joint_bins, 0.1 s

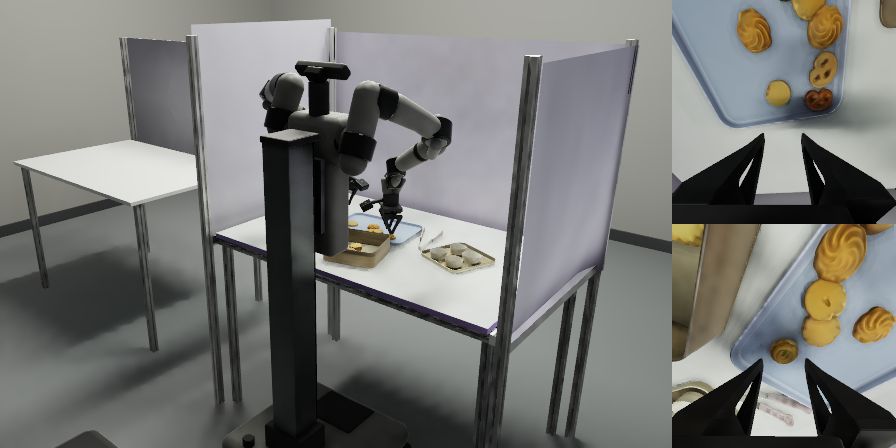R joints -65 18 -94 -88 -13 20 -56, 424 10 43, -1 0 -100, 68 73 -1, 51. L joints -72 50 -94 -93 10 26 -46, 444 235 86, 0 0 -100, -100 9 0, 45. Torso joints 640. Base. Camera -1311 -1150 819, 73 59 -34, 63 -78 0

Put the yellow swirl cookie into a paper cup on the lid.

130 127 128 131 127 128 129 147 128 128 128 128 128 128 128 131 128 128 128 128
